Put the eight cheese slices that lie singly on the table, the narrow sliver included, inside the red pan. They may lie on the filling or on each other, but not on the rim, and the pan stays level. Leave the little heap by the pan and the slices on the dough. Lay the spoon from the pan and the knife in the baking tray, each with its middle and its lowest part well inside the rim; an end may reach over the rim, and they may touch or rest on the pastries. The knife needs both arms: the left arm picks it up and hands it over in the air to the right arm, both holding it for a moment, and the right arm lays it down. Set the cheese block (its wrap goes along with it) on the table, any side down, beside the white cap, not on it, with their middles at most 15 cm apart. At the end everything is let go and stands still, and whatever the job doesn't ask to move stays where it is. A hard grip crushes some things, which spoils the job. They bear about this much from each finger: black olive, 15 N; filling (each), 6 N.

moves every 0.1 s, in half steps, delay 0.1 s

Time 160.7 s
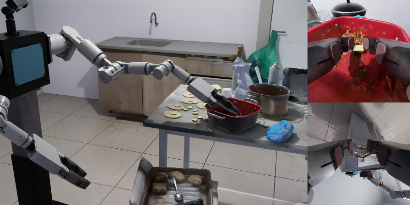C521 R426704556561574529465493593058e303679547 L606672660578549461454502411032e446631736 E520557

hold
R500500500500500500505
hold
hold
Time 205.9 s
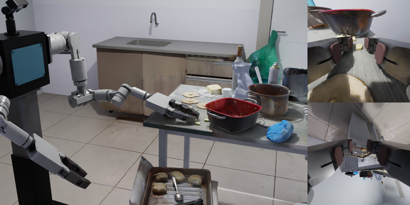C521 R426704556561574529465493593058e303679547 L557684675588525460458503409049e394682762 E520557

hold
R500500500500500500505
hold
hold
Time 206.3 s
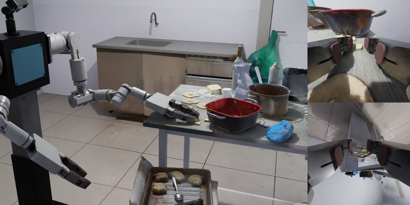C521 R426704556561574529465493593056e303679547 L557684675588525460458503409049e394682762 E520557

hold
hold
hold
hold
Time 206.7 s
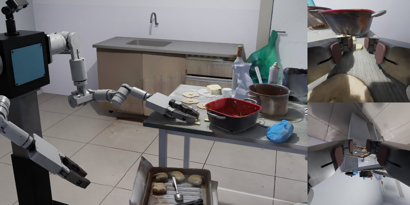C521 R426704556561574529465493593055e303679547 L557684675588525460458503409049e394682762 E520557

hold
hold
hold
hold
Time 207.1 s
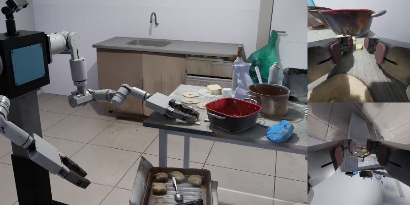C521 R426704556561574529465493593057e303679547 L557684675588525460458503409049e394682762 E520557

hold
hold
R500500500500500500505 L500500500500500500480
L500500500500500500480
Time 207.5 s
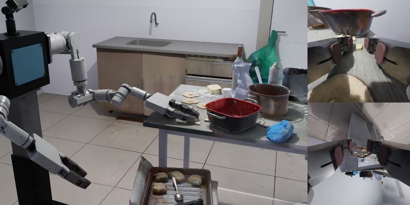C521 R426704556561574529465493593057e303679547 L557684675588525460458503409038e394682762 E520557

hold
R500502500500500500505
hold
hold
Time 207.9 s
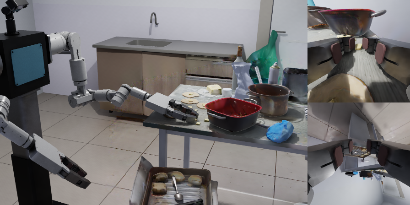C521 R426704556561574529465493593054e303679547 L557684675588525460458503409026e394682762 E520557

R500500500500500500506
hold
hold
R500500500500500500506
